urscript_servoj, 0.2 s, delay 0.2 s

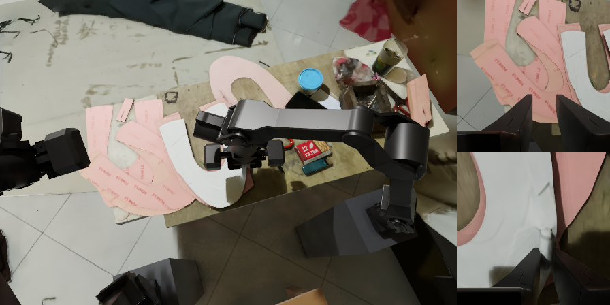R joints 54 117 89 -63 2 68, 230 -6 54, 2 -3 -100, -25 -97 3, 7. L joints 19 77 92 -86 21 16, 262 333 284, 41 -24 -88, -7 -97 23, 17. Camera 12 102 750, 35 -11 -93, -30 -95 0
servoj([0.9385, 2.0479, 1.5619, -1.0997, 0.0330, 1.1861]) # right
rq_move(235) # right
servoj([0.3252, 1.3409, 1.6082, -1.4967, 0.3619, 0.2786]) # left
rq_move(204) # left

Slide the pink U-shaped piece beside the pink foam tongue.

servoj([0.9388, 2.0668, 1.5498, -1.0810, 0.0170, 1.2013]) # right
rq_move(255) # right
